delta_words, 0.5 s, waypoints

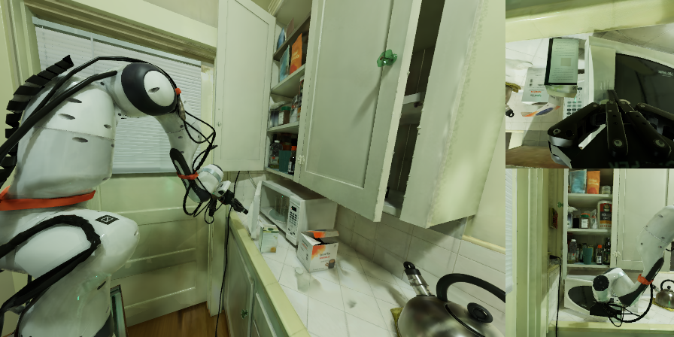R -14 338 758, 78 60 16, -20 0 98, 0. Camera 496, 1 13 99, 100 -7 0

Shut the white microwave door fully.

R right 78 up 1 near 4 ccw 4 close 1
